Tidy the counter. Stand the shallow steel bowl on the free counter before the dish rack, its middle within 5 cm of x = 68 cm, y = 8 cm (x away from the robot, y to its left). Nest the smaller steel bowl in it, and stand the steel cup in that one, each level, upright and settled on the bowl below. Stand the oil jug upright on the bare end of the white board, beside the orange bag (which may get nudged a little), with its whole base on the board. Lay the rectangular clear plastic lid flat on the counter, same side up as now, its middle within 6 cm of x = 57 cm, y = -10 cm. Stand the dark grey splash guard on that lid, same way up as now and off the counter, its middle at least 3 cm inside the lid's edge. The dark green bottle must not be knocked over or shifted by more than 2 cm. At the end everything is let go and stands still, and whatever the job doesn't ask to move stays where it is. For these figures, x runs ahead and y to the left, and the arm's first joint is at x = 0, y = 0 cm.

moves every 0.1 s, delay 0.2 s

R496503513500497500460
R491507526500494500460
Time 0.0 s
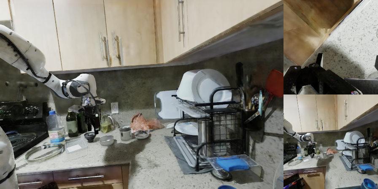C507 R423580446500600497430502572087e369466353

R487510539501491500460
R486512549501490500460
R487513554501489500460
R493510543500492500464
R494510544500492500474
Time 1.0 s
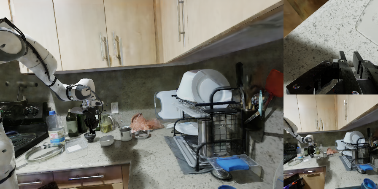C507 R413587470499600498418501557019e378468369

R490511552501490499500
R492509543500492500500
R492510545500492500500
R492510547501492500500
R490510552501490499500
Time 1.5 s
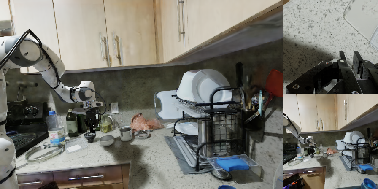C507 R408590482500600499412500548020e384471379

R492508543501492500500
R491509544500492500500
R493509543500492500500
R493508542500492499500
R493507538500492500500
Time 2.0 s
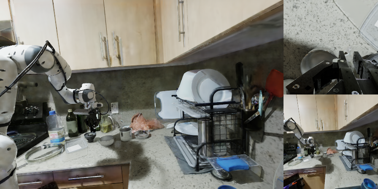C507 R404594496500600500408500539020e388476389

R495505531499493500500
R497504526499494500500
R499502522499495499500
R499501519499495499500
R499500517499496499500
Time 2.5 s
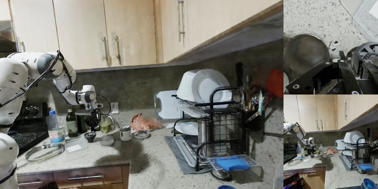C507 R401597506499600501406499533020e391481396

R499500516499496499500
R499500515499496499500
R500500515499496499500
R501499512499496499500
R502499510499497499500
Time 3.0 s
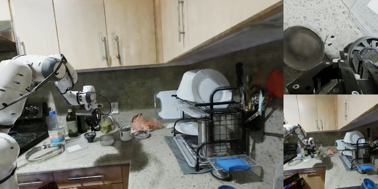C507 R400598510499600502405499531020e391483399

R502498507498497499500
R502497506498497499500
R502497505
R502497505
R502498505
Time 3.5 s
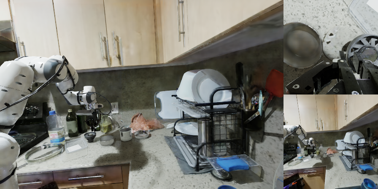C507 R400598511499600501404499529020e392485401

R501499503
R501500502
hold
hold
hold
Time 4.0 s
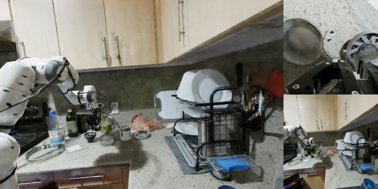C507 R400597512500600500404500528020e392486402

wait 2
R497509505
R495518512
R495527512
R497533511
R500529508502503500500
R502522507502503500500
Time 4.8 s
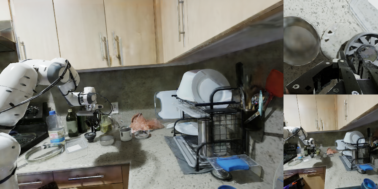C507 R399603514500600498403500525020e393488405

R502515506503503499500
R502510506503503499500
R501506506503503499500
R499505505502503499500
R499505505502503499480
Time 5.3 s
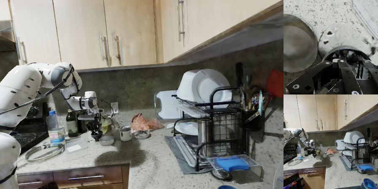C507 R399609514499600498403500525020e394491408

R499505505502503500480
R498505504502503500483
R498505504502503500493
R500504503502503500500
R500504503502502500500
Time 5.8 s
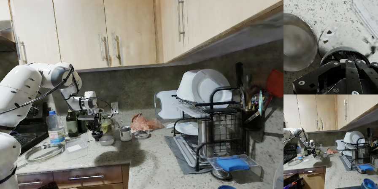C507 R399609515500600498403501526000e394491408

R500504503
R500504503
R500504503
R500504503
R500504503
R500499503
R500494503
R498483502
R496472501502498500500
R485471495501491500500
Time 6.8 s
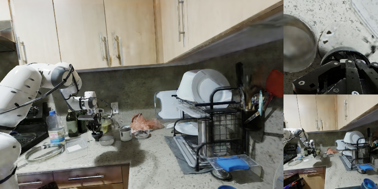C507 R399609515500600499404500527000e393491407

R474473487501484501500
R466479478499477501500
R462485470498474500500
R463489466498473500500
R466490467499474499500
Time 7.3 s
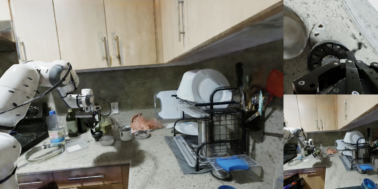C507 R390603516499600501401499511000e391488406

R476491471499479499500
R482493474500482499500
R487495477500484499500
R488497479501485499500
R492496482501488499500
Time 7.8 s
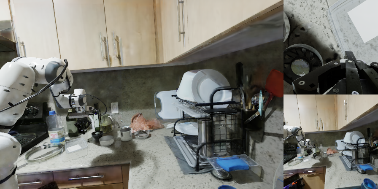C507 R379603510499600500401499487000e389485403

R496498485501492499500
R500500486500494498500
R502501488500495498500
R502503489500496499500
R502504490501496499500
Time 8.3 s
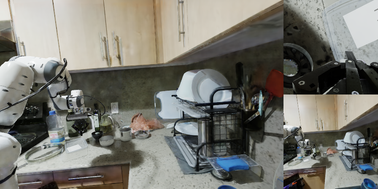C507 R376604508499600500402499480000e388484402

R502504491501496499500
R502503492500496499500
R503501492500497499500
R503499494
R503498494
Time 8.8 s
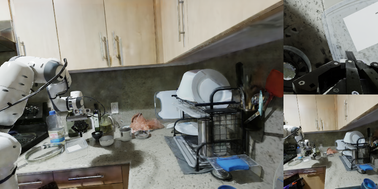C507 R376606507499600500402499479000e388484402

R503498494
R503498494
R502498494
R503497494
R503496495
R502495496
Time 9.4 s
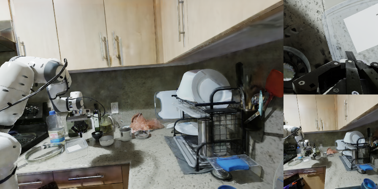C507 R376607506500600500403500477000e388484402

R501496498
R499498499
hold
R498501500
R498501501
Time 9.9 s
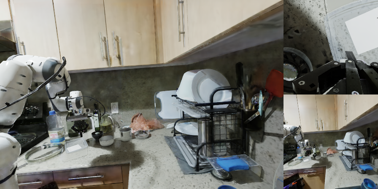C507 R377606505501600500403501476000e388483400

R498501501
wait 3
R507491505500500501520
R515481509500500501520
R526476515500500501517
R534473519499500501508
R532476518
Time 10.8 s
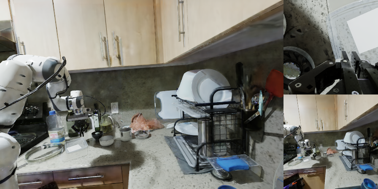C507 R380603507501600502403501476020e389483400

R533484520
R534493523498500502500
R537500526497500502500
R527504521497500502500
R527505522497500502500
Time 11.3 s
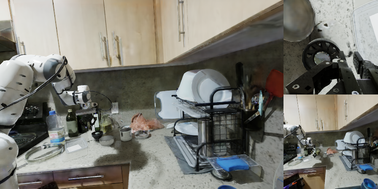C507 R394596513502600503403502477020e392484400

R526504522497499502500
R527503521497499502500
R526502520
R522503518
R517503516
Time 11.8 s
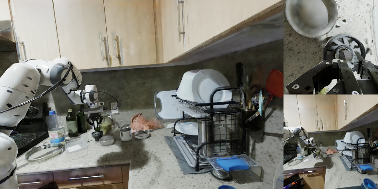C507 R405596518500600502403501477020e396489404

R514503513
R512503511
R511502510
R511502509
R511502509
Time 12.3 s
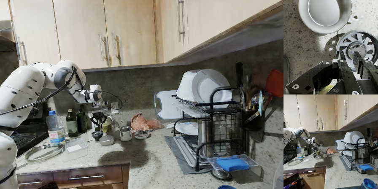C507 R410597522500600502403500477020e398492407

R511503509
R508503507
R506503506
R504502504
R503502504
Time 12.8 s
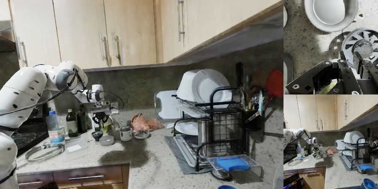C507 R412597523499600502403500477020e399494408

R503502503
R503502503
R502502504
R501502504
R500501503
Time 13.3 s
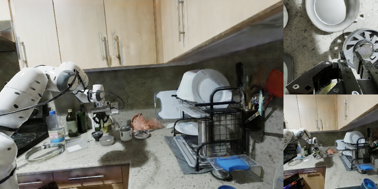C507 R413597524499600500403499476020e400495409

hold
hold
R501499499
R501499498
R501499498
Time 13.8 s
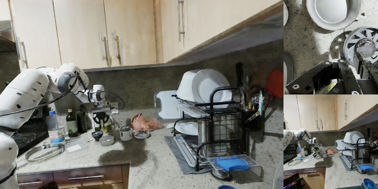C507 R413598525499600500403499476020e400497411

R500499498
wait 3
R500510499
R499521500
R499529501
R498534502
R498529504
R498523504
R499516504
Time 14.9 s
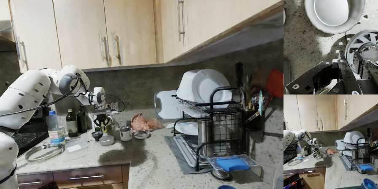C507 R413605524499600498403499475020e400499412

R499513504503501499500
R499509504503501499500
R498507503
R498506502502502500480
R498505502502502500480
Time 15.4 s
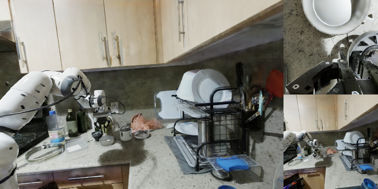C507 R413608525499600499403499475020e401501413

R499505502502502500483
R498505502502502500492
R498505502
R498505502
R498505501
